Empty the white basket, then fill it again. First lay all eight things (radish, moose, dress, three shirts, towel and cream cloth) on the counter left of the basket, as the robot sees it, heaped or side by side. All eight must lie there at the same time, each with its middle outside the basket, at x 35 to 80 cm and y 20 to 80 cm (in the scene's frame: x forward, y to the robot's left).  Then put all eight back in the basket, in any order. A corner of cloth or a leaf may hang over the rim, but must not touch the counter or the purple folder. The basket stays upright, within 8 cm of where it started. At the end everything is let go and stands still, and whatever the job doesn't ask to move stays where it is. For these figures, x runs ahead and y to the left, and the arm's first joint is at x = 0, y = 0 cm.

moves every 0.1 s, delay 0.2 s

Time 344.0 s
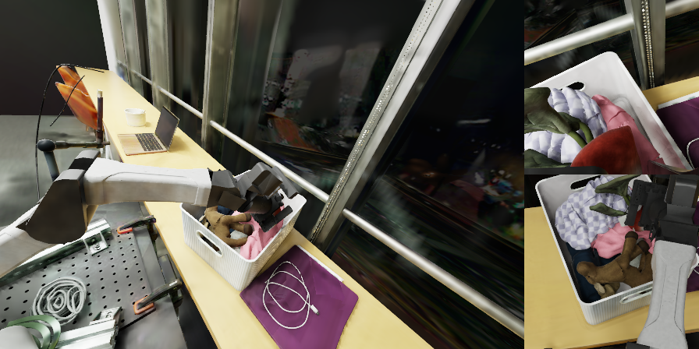C529 R531602364556552565560529425075

R503482506503499495500
R499470501503499495500
R494460496503499496500
R484447486501498497500
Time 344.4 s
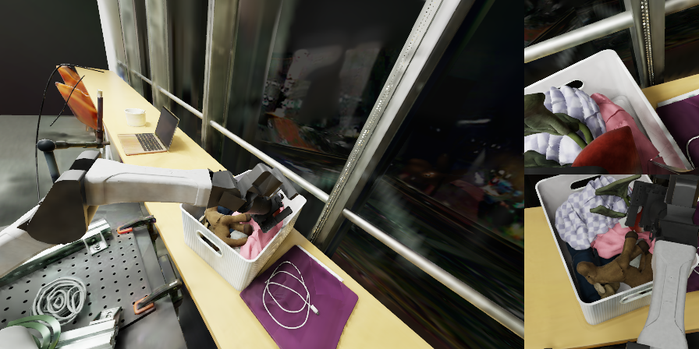C529 R531602364556552565560529425074

R475435476500498497500
R468434468497495497500
R464438465495493496500
R462454467493491497500
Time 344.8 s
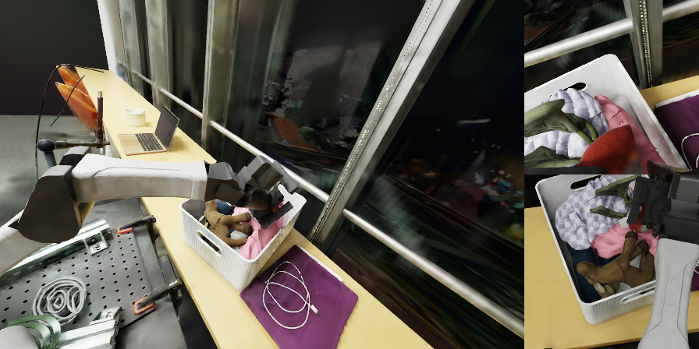C529 R528594361556552564560528425074

R460471468491489500500
R458484468489488502500
R457492468489488504500
R455491466488488503500
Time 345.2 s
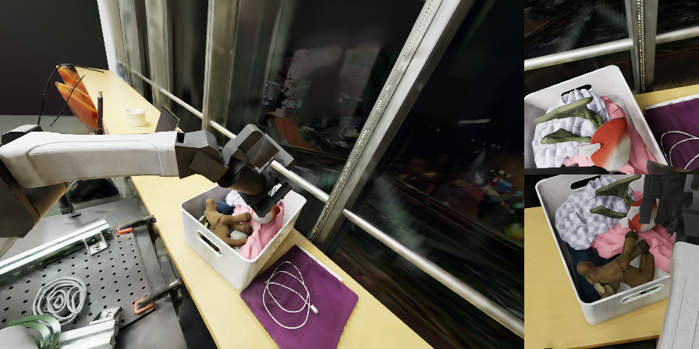C529 R521578350556553564566519427074

R454487465489487503500
R454484467489487502500
R455483467490487501500
R457481470491487500500
